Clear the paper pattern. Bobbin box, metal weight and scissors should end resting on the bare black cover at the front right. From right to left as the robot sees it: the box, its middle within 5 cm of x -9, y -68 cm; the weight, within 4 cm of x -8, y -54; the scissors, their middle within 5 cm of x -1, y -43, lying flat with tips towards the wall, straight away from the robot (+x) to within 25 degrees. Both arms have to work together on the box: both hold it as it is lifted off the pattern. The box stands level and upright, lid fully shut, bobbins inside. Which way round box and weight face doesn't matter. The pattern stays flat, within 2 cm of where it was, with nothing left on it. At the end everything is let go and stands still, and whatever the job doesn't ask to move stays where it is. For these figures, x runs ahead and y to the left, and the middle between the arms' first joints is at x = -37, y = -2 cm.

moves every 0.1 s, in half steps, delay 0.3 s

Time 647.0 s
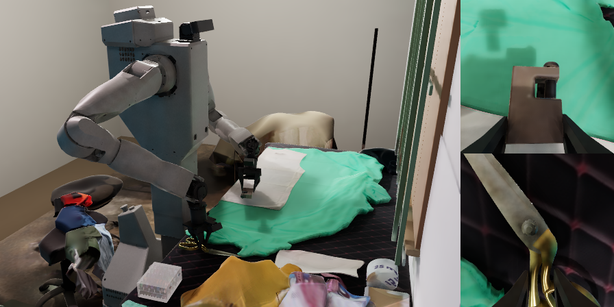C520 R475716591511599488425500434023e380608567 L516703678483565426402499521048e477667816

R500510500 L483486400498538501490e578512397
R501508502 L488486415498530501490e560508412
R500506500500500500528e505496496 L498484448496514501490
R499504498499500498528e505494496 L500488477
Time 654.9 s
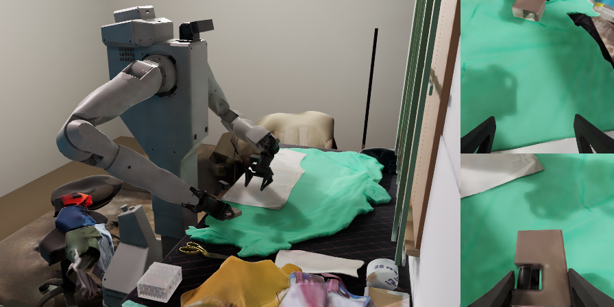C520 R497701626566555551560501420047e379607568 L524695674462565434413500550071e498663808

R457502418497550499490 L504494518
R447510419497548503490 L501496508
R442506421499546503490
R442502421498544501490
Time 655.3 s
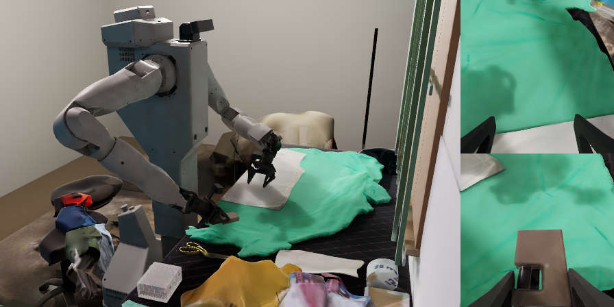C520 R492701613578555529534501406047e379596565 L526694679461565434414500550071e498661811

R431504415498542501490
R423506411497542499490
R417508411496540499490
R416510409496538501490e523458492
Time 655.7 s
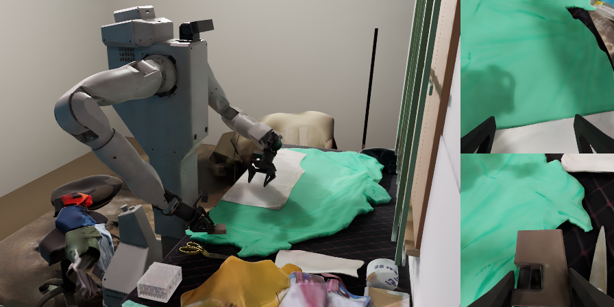C520 R480702596583556500498502400047e381584562 L526694679461565434413499550071e498661812

R424510413496536501490e517470494
R424514413496534499490
R439532433496524501490
R458546454498512501490
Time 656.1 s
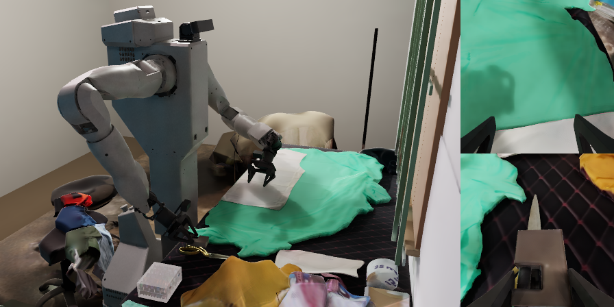C520 R465703580580556476470501405047e384578561 L526693679461564434414499550071e498661812

R480548473
R491546486
R497536497
R499528498
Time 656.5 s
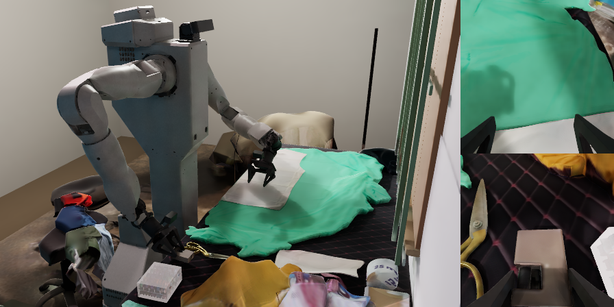C520 R455711569574556464457499410047e382580562 L526693679461564434414499550071e498661812

R501516496
R502506495
R502500495497496499515
R501500496498496501515
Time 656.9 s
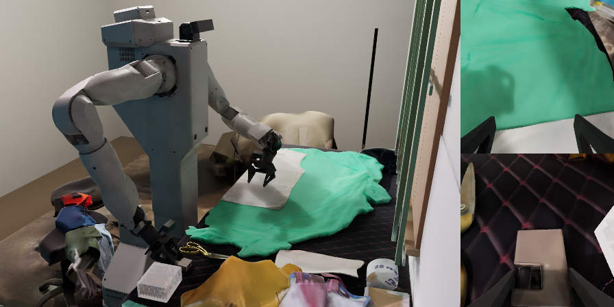C520 R454717569575556465457500410047e378587564 L526693679461564434414499550071e498661812

R501500497498496501514
R496504495
R493504498
R496504499
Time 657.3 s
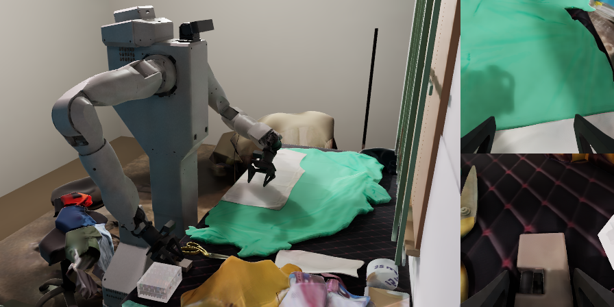C520 R456716569576555465458501409059e378588564 L526693679461564434414499550071e498661812

R496504499
R496490499
R494478502
R492452501
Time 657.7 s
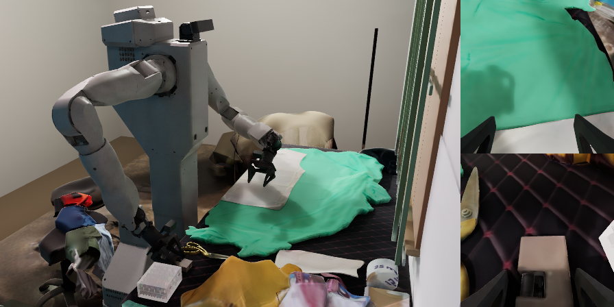C520 R456717569576555466459501409059e378586564 L526693679461564434414499550071e498661812

R491432505
R487428505
R491430499
R494458500e511456500
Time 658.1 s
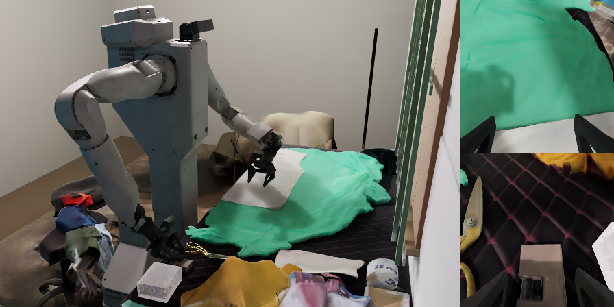C520 R455708570576555466459500409059e383579562 L526693679461564434414499550071e498661812

R496486499e491486503
R505498502
R511498502
R509496501
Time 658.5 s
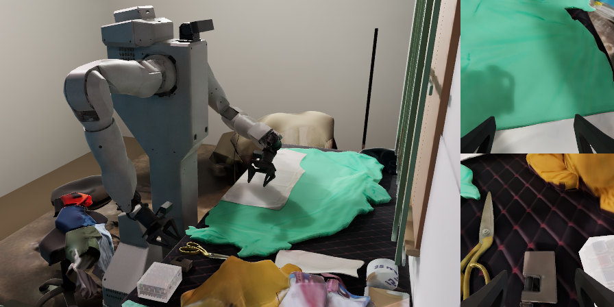C520 R452700570575556466459499409059e389567560 L526693679461564434414499550071e498661812

hold
hold
hold
hold
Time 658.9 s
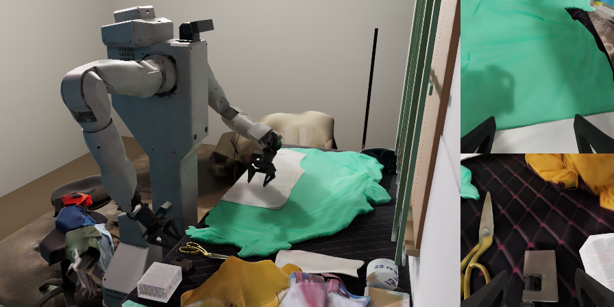C520 R453700570576556466459500409059e387568561 L526693679461564434414499550071e498661812

hold
hold
hold
hold
